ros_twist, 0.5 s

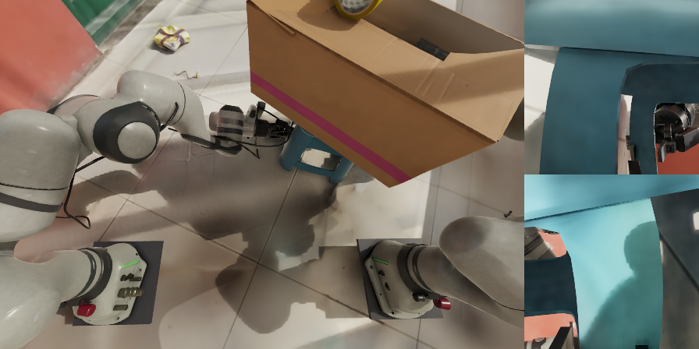R 444 -409 63, 1 98 -20, -7 -20 -98, 40. L 534 -153 62, 1 -98 -21, -7 -21 98, 40. Camera 65 -1 812, 34 -2 -94, -1 -100 2

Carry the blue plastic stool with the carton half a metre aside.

right_twist: {linear: {x: 0.000, y: 0.002, z: 0.011}, angular: {x: 0.00, y: 0.00, z: -0.01}}
right_gripper: {position: 0.067}
left_twist: {linear: {x: 0.004, y: 0.001, z: 0.009}, angular: {x: 0.00, y: 0.00, z: 0.00}}
left_gripper: {position: 0.067}
